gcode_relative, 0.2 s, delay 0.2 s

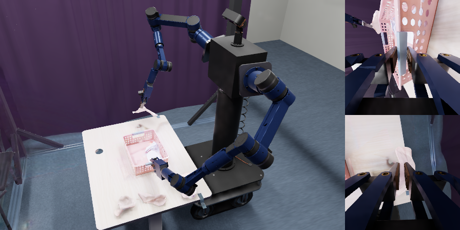R 430 -334 143, 33 -14 -94, -16 -98 9, 8. L 498 156 76, 9 -89 -44, -1 44 -90, 17. Camera 774 1242 1159, -28 -78 -56, -94 34 0

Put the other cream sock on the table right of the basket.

T1 G91 G1 X-1.3 Y-1.3 Z-1.2 A0.0 B0.0 C0.0 S0.0
T2 G91 G1 X0.0 Y0.0 Z0.0 A0.0 B0.0 C0.0 S12.1
